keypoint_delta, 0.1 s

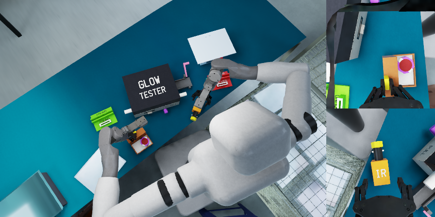R 216 1170 374, -16 95 -26, -89 -3 45, 68. L -145 1165 196, 26 94 22, 57 4 -82, 10. Camera 1263, 1 96 27, 100 -1 0

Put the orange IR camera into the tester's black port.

R496504498512499499500501495 L500500500498500504503500496
